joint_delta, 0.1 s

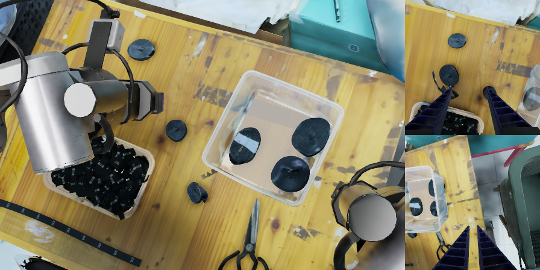R joints -40 -67 51 -132 -51 77 -8, 299 -199 129, 27 8 -96, -18 -98 -13, 15. L joints -29 42 -42 -118 22 92 18, 361 188 83, 39 10 -91, 23 -97 -1, 63. Camera 198 -147 854, 17 26 -95, 35 -92 -19

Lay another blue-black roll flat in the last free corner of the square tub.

R500500500500500500500499 L522505518513495498469499
